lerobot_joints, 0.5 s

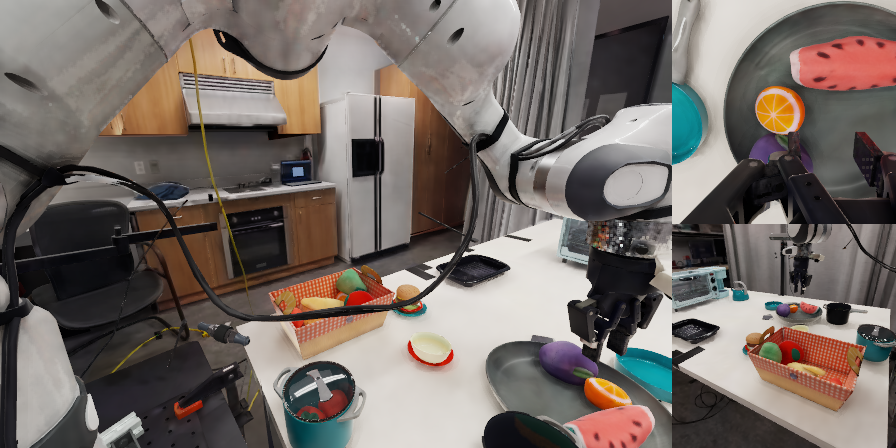R joints -11 45 -16 -88 16 134 -96, 654 -297 131, 5 -2 -100, -89 46 -5, 44. Camera 120 -323 440, 60 76 -26, 78 -63 -3
{"j1.pos": -11.1, "j2.pos": 44.6, "j3.pos": -16.3, "j4.pos": -88.4, "j5.pos": 16.4, "j6.pos": 134.2, "j7.pos": -96.1, "grip.pos": 50}

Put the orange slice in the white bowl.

{"j1.pos": -12.5, "j2.pos": 53.4, "j3.pos": -16.4, "j4.pos": -73.7, "j5.pos": 16.6, "j6.pos": 127.3, "j7.pos": -92.7, "grip.pos": 51}
